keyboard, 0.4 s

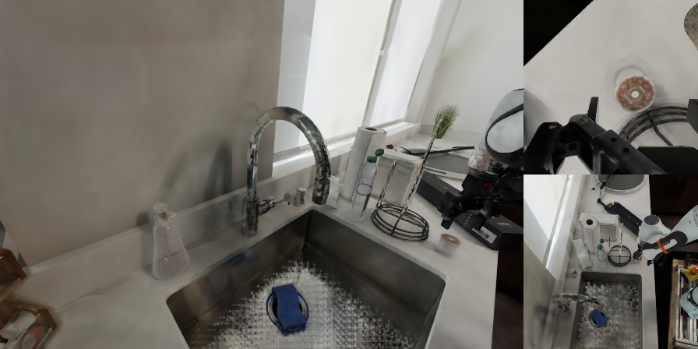R 546 343 451, 0 100 -1, -100 0 -3, 82. Camera 434, 2 42 91, 100 -5 0

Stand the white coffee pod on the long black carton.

> d1 f27 w1 x1
